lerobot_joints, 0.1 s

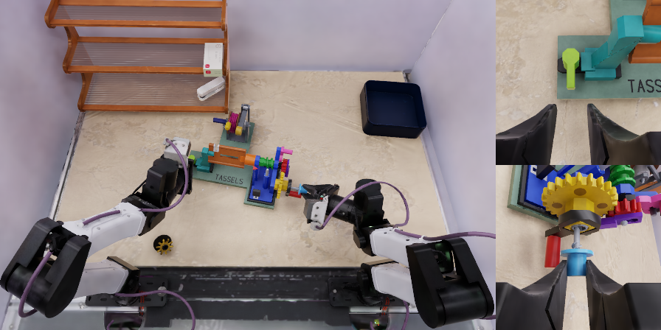R joints 10 69 6 38 -48 -68, 255 -155 78, 46 84 -29, 69 -13 72, 18. L joints -28 73 23 20 -13 -8, 312 180 73, 84 -19 -50, -21 -98 1, 32. Camera -154 12 966, 48 -1 -88, 0 -100 1
{"right_j1.pos": 9.7, "right_j2.pos": 68.6, "right_j3.pos": 6.0, "right_j4.pos": 37.5, "right_j5.pos": -48.2, "right_j6.pos": -68.2, "right_grip.pos": 20, "left_j1.pos": -27.6, "left_j2.pos": 72.7, "left_j3.pos": 22.5, "left_j4.pos": 19.6, "left_j5.pos": -13.5, "left_j6.pos": -7.9, "left_grip.pos": 35}

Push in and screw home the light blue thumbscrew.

{"right_j1.pos": 11.4, "right_j2.pos": 63.9, "right_j3.pos": 6.6, "right_j4.pos": 32.0, "right_j5.pos": -44.1, "right_j6.pos": -68.5, "right_grip.pos": 1, "left_j1.pos": -27.6, "left_j2.pos": 72.7, "left_j3.pos": 22.5, "left_j4.pos": 19.6, "left_j5.pos": -13.5, "left_j6.pos": -7.9, "left_grip.pos": 36}
